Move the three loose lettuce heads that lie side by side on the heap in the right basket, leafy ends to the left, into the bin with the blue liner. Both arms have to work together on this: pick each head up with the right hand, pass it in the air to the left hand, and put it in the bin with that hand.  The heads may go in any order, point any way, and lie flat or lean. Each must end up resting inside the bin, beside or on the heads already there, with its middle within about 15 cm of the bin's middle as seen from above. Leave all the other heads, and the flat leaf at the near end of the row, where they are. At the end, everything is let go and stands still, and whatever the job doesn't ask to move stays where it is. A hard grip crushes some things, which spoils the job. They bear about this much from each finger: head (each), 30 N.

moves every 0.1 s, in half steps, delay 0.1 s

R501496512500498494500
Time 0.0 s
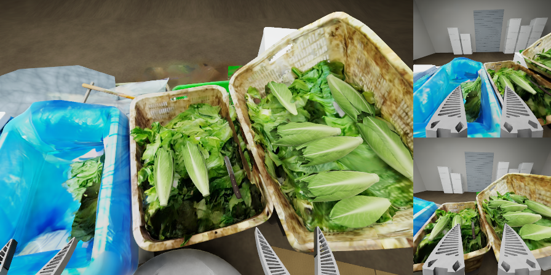C557 R545616265501535594600497500119e527567102 L412620259496539592600502503119e416562097

R501492524501496490500
R502484542503492482500
R505480554503488476500
R507474562502484470500
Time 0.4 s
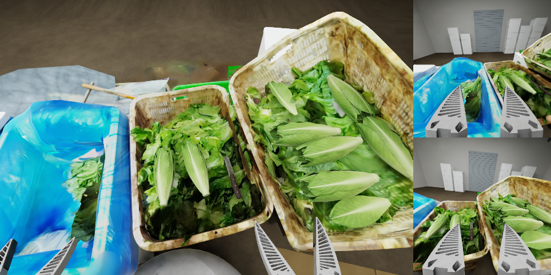C557 R546615270500535594599488504119e532573105 L412620259496539592600502503119e416562097

R506472566504482468500
R506472566504482466495
R508476564502482464495
R509478562502480464495
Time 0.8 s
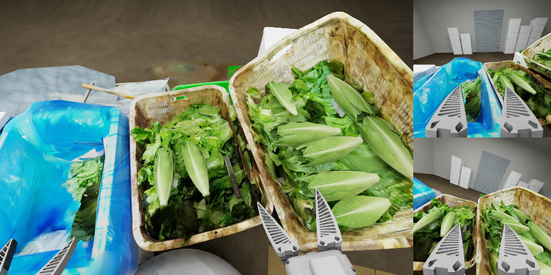C557 R548611282497534594592465516116e546588116 L412620259496539592600502503119e416562097

R511478559502480464495
R515480557500480464495
R517478557500480466495
R519478557500480466495
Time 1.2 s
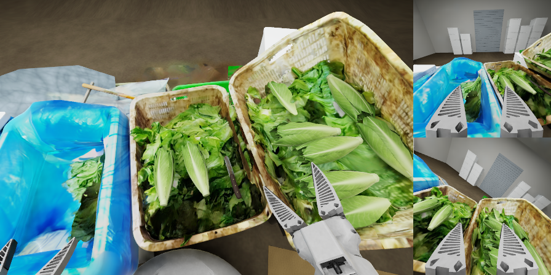C557 R551608293493536593578444528108e564595131 L412620259496539592600502503119e416562097

R521480555498480464495
R525480555496480464495
R527480557496480464495
R529480558496480464495
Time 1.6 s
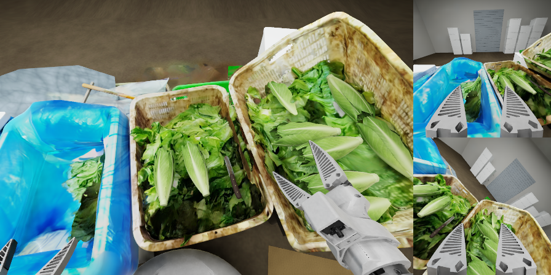C557 R555605304489540591558428539100e580593146 L412620259496539592600502503119e416562097

R531478558494478464495
R539476558492478466495
R541478556492480466500
R547482551490480468500
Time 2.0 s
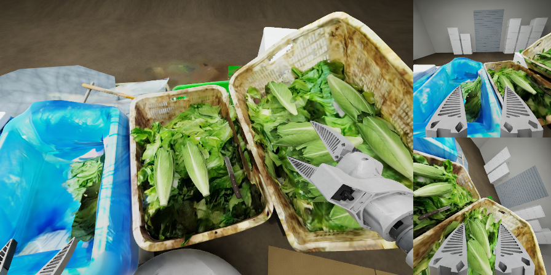C557 R563602315486548586533420550093e594584161 L412620259496539592600502503119e416562097

R555482547486480471500
R540486532491488480500
R545490518491490482500
R560500507485486481500
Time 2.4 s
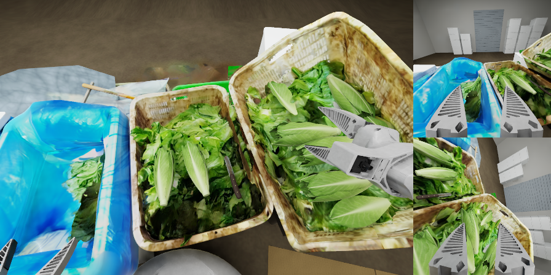C557 R573600322486558581513420559093e602574172 L412620259496539592600502503119e416562097

R558498507487488485500
R551504485485490487500
R552510465481490487500
R556520457479490485500e502494506
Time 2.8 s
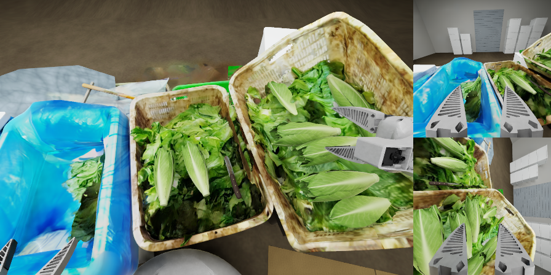C557 R584600320487567573500427568093e604568176 L412620259496539592600502503119e416562097

R533514474489494491500e500502504
R524508471492498494500
R531516448486498493500
R535526440482496493500
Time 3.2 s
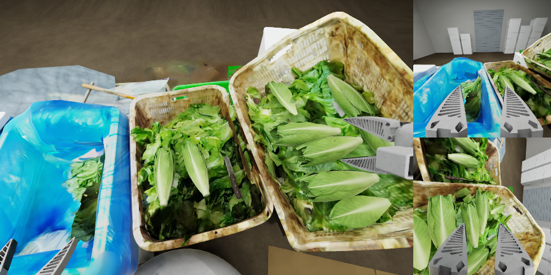C557 R591603312489575565492434575093e604567176 L412620259496539592600502503119e416562097

R524520459488496495500
R518516465490498497500
R516516463490500497500e505482482
R514514465492500498500e507478480
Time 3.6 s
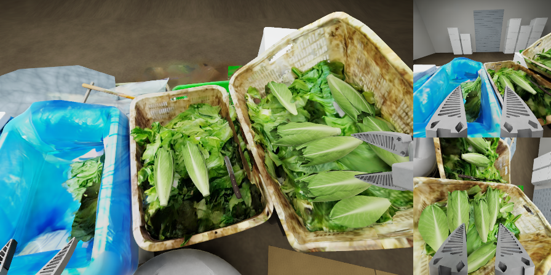C557 R596606304491581558488441580093e605567174 L412620259496539592600502503119e416562097

R506524466490500499500
R506518472492500498500
R503508486
R503506490e505484490
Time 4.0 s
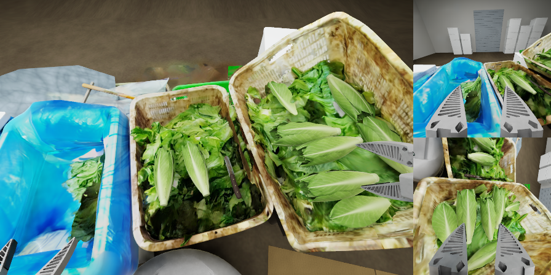C557 R598609298492584554488445583093e605564171 L412620259496539592600502503119e416562097

R503506488498498500500e505480486
R499516482494498500500
R501510486
R501504488
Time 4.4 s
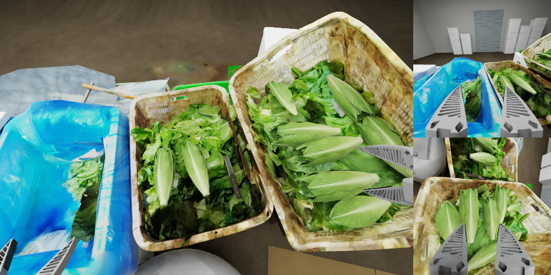C557 R599609296492584553488446583093e606562170 L412620259496539592600502503119e416562097

R501504488498500500500e503484490
R503504488e506480492
R499514488
R498508496
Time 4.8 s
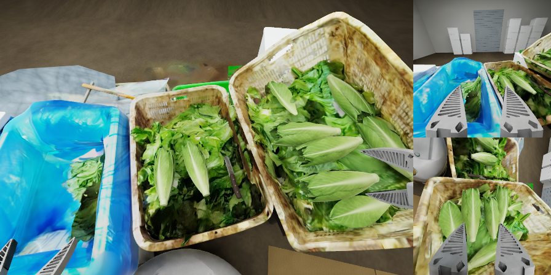C557 R600610294492585552488447584093e606560168 L412620259496539592600502503119e416562097

hold
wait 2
R496508494496500500495
R495518488494500500495
R493538484490500499495
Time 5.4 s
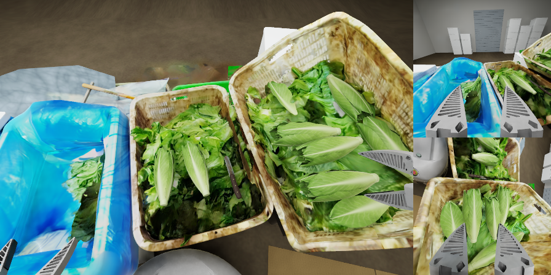C557 R599611294492585551488448585089e606560168 L412620259496539592600502503119e416562097

R491554484486500497495
R494558496484498497495e505470526
R498556506484498497500e506464536
R498550508488500497500 Le488498501
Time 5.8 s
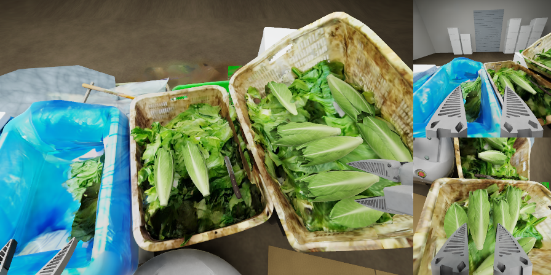C557 R598619292493589545487455588083e607557170 L412620259496539592600502503119e416562097

R497542512494500498500 Le486498501
R499530512498500500495
R498524508498500500495
R498518504498500500495
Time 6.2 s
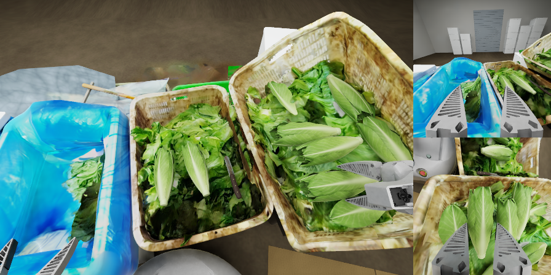C557 R598628294494592540486460591080e607554175 L412620259496540592600502503119e414561098

R498514502500500500495
R500510500500500500495
R500508500500500500495
R502508500500500500495
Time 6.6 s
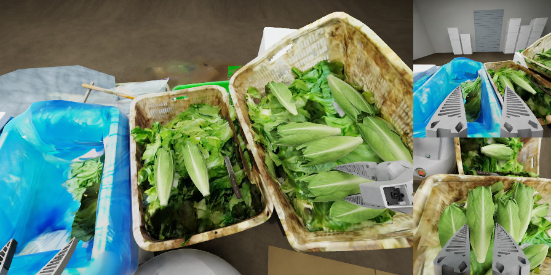C557 R597630295493592540486460590071e607553176 L412621259496540592600502503119e414561098

R502508500498500500495
R500504500498500498495
R498502498500500500495e498510500
R500502498500500500495e498514498
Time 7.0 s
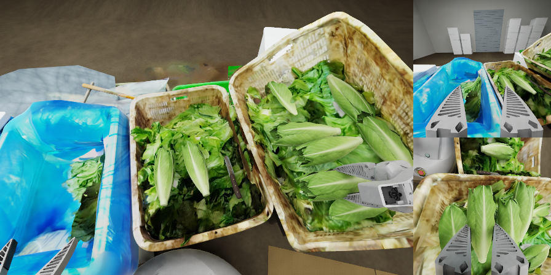C557 R597631295494592539486460591064e607553176 L412620259496540592600502503119e414561098

R502496502500500500495
R502498502500500498495
R500500500500500500495
R500500500500500500507 L498500506500502500495
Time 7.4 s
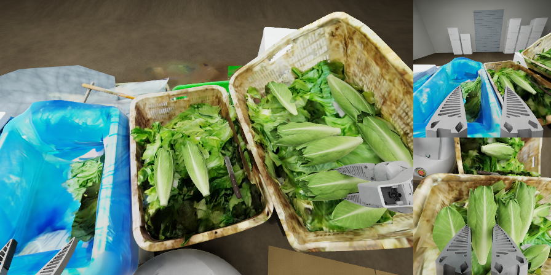C557 R597631295494592539486460591062e607554176 L412620259496540592600502503119e414562098

L495500512500502500495e482516509
R498488500 L499502522498504500495
R500476500 L496502528498506500495
R499454510506496502500 L498494538500508500495
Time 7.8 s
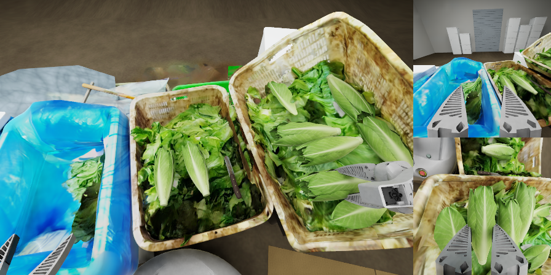C557 R597630295494592539486461591061e607555176 L410621262497540592600503502111e411565100

R495440516510494505500 L502494544500510500495
R487434523514492507500 L507492548500512500495
R484434529517490509500 L511492549500512500495
R483442527515490509500 L512494543498512498495
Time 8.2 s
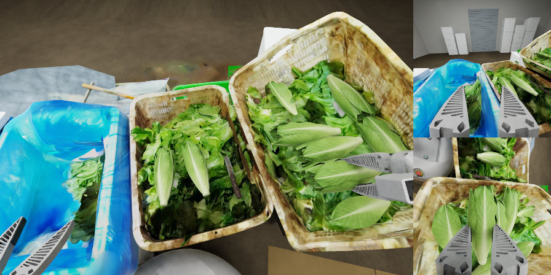C557 R596619298489589545483454587061e607555176 L409620270503540591600503495102e406575107

R478444537519490509500 L516492539498512498495
R471444546521488509500e498512508 L520492541500512500495
R467444548523488511500 L522492541500514500495e455538555
R478456535516492507500 L515494525498510500495e466520536
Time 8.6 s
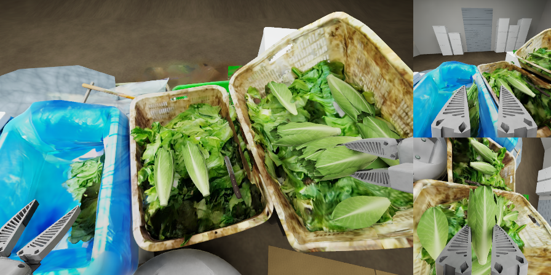C557 R591608305480582554480443579061e607556176 L412618278510541591599502488093e400585116

R474470534514492507500 L521494525498512502495
R459472546519488509500 L530494530498514500500
R455468549523486509500 L530492534498514500500
R453474547523486509500 L532490534498516500500
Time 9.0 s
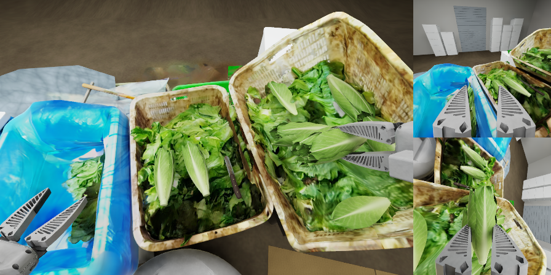C557 R586603313473574561478434571061e607557178 L416617283517542589598502481087e394589123

R449480549523486509500 L536488534498518500500
R452482545520486507500e497512518 L532490530498516502500
R450486543522486505500e497518518 L534490528498516502500
R445464557530486506500 L540490526498516500500
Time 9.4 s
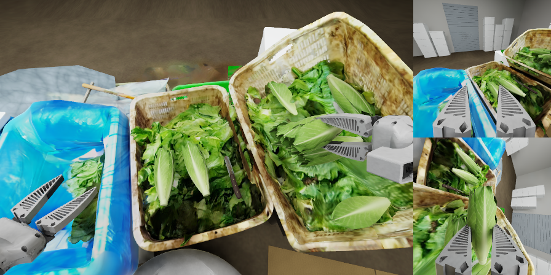C557 R574601322461562568475422557061e607557180 L423615290527543586595503469087e386594136

R449474547526486507500 L537490524498516500500
R448488539522486505500 L537492522498516500500e465498556
R442492539524486503500e499506524 L541492522498516500500
R444480541526486503500e497518526 L533492522498514502500
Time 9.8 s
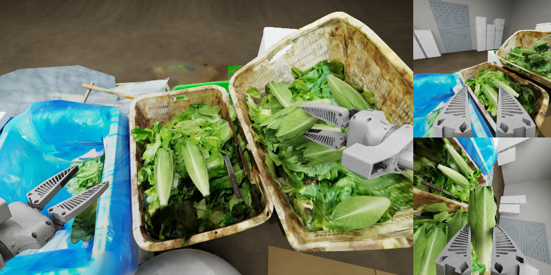C557 R563602330452549573474413542061e606557184 L431613295537544582591502459087e381595147

R434456546530486506500 L535490522498516502500
R432456546530488504500 L541490520498516502500
R428468542528488504500 L541490520498516500500
R428480534528488504500e456596531 L539490518496514500500
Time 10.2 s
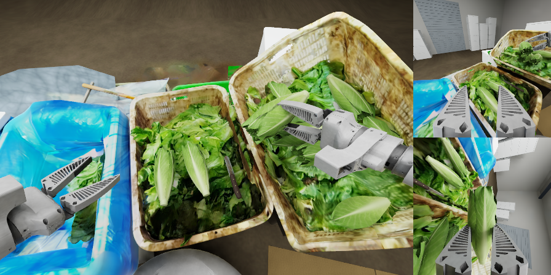C557 R551602337445536575471407524061e604565189 L438611299544545577586502449087e376594159

R425488526526488505500e451590527 L537492516496514502500e473482556
R419498519522488507500 L539490516498514502500e471478552
R445496513514492505500 L519494515500508502500
R448492509516494503500 L521488515502508500500
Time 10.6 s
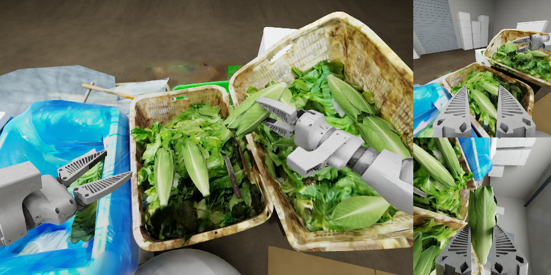C557 R538602341439525575470405507061e597579193 L445611301551547572581501442087e371592168

R436502506520492499500 L535490514500510500500
R424508504520490499500 L541488516500512500500
R448496507514494501500 L525492511498508500500e484482535
R450494503514494501500 L525492509498506500500e484480533
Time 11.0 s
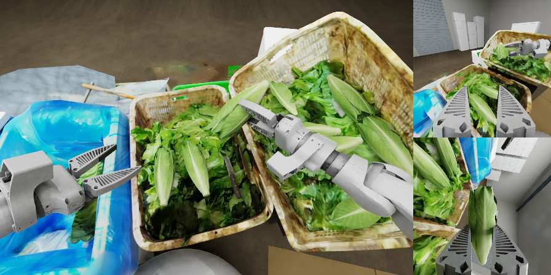C557 R525604342435516574469405493061e591586195 L452609304556547568577500436087e370590176

R436500496518494497500 L527492515500506502500
R423504490520494497500 L531488516500508502500
R448498493512496501500 L521490513
R449502489510496499500 L517494509500504502500
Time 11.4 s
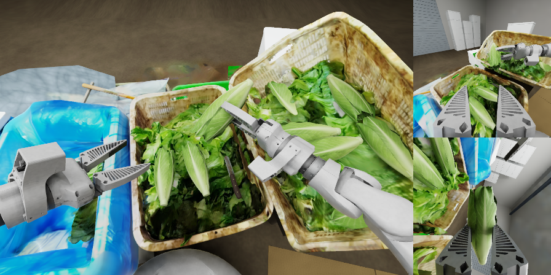C557 R513604341432509573467407481061e587591195 L458607307559548565574500433087e368588183

R439502483516496497500 L523498509500504500500e489482525
R427504476516494497500 L523496511500506500500e490478529
R449502483510496499500 L511492511
R453498481510498497500 L512492507
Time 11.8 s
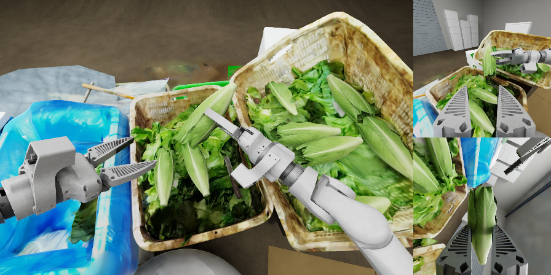C557 R502606338430505571465410472061e584595194 L462607308561548564572500431087e367585188

R442500471512498495500 L518496505
R430502464512496495500 L516498507e497488522
R453500477508498498500 L510498503e491482517
R463498478506500500500 L502496508
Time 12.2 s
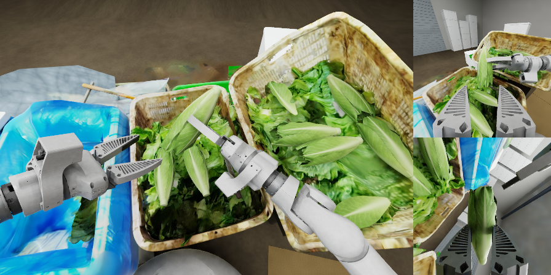C557 R491606332429502570463414465061e581598191 L465606309561548563572500430087e367585191

R463500476506500500500 L506498504
R460502474504498500500 L508498504
R471498482504500498500 L508500502e491484511
R477498485 L504502500e488478509
